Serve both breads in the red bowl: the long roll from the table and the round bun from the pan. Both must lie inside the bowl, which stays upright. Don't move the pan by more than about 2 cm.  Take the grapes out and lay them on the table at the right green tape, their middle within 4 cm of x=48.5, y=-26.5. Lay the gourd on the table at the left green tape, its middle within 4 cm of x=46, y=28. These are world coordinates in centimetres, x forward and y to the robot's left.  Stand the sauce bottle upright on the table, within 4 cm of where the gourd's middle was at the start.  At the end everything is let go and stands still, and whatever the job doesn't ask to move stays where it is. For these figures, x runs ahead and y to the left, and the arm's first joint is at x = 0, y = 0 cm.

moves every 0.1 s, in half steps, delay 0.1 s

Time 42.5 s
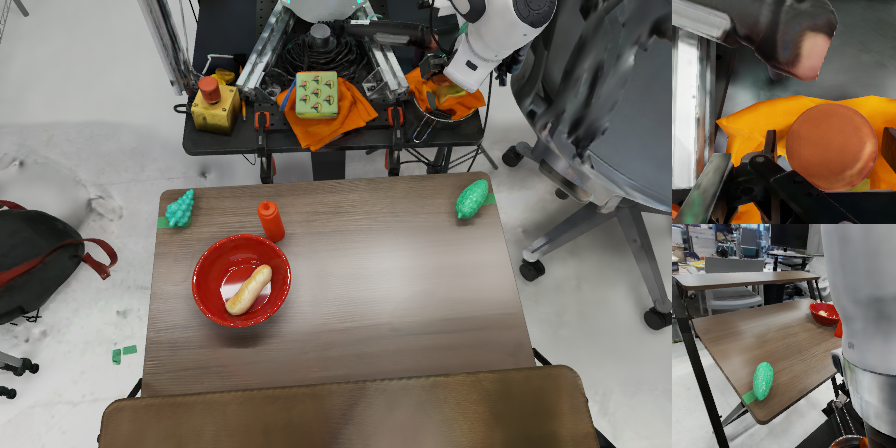C564 R557698435487588546596501527077e521537443

R500510503
R500510503
R501510504496500498460
R501506504499500498460
R502504503500500500460
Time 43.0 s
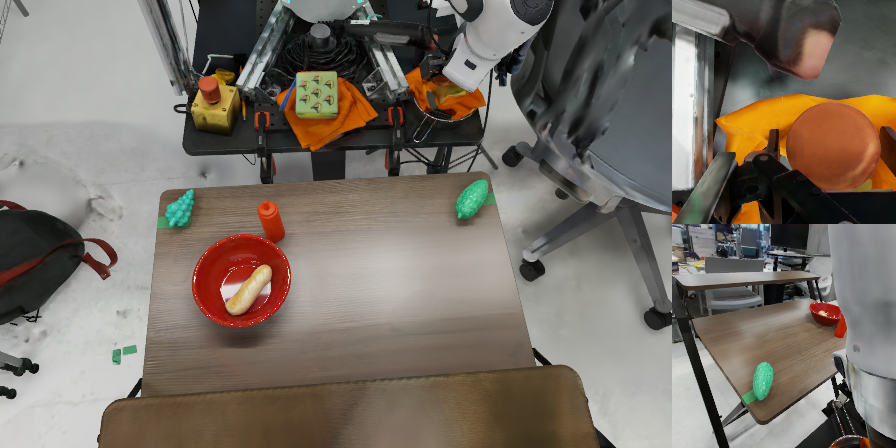C564 R557699435487589544596500527069e522537443

R500502500500500500460
R497504500500500500460
R497504500500500500460
R497504500500500500460
R497504500
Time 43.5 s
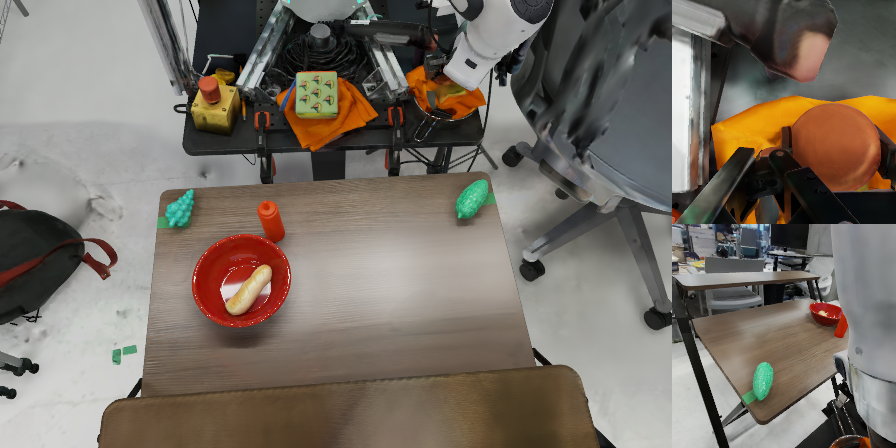C564 R557699435488589544596500527057e521537443

R497504500
R497504500
R497502500
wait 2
R494482492
R493464483
R470434455
R449406426
R418392394498496501490
R397392375496492501490
